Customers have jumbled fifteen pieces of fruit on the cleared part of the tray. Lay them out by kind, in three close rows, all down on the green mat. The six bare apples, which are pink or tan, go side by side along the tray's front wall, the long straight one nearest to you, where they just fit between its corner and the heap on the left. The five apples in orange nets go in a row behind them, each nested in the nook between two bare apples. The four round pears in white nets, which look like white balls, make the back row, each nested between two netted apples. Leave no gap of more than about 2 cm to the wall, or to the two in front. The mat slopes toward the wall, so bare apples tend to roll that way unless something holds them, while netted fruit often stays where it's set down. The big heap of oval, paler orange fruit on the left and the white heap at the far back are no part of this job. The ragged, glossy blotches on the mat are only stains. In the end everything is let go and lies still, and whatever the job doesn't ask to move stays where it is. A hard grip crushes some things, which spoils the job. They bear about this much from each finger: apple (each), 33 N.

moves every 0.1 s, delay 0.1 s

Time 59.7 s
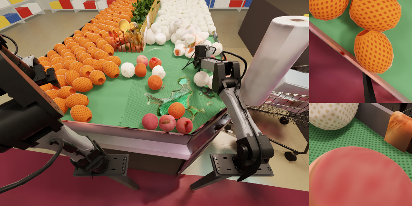C550 R594631458567536565570496429093 L391581334487596525587499550094

hold
R500500500501499500495
R500500500501500500495
R500500500501500500492
R500500500501500500492
R500500500501499500492
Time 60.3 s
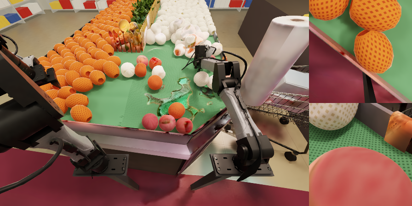C550 R594631458567536565570496429084 L391581334487596525587499550094

R500500500501500500492
R500500500500499500492
R499500500499499501495
R499500500499499501506
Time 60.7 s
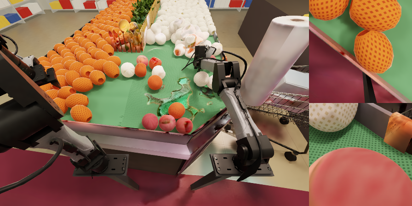C550 R595631458568534565570497429082 L391581334487596525587499550094

R499483500501499500500
R499465500503499500500
R499441496504499500500
R499418493505499500500
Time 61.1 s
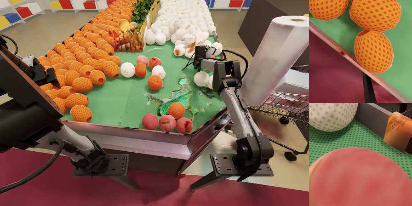C550 R594631457567535565570496429082 L391581334487596525587499550094

R487401480505497501500
R476385472507494502500
R458379463509490504500
R442375461513486506500
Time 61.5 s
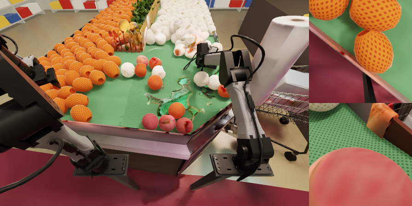C550 R594627446565546561573485433082 L391581334487596525587499550094

R426388459512482508500
R419406456508480510500
R421427454503478511500
R427442450499478511500
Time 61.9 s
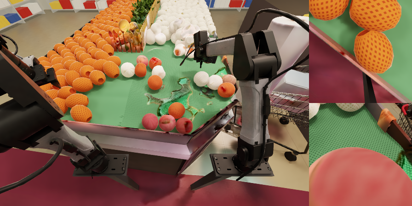C550 R574607429549552570585489448082 L391581334487596525587499550094

R431452447495478511500
R430455447493477511500
R427457446492476512500
R425459444491474512500
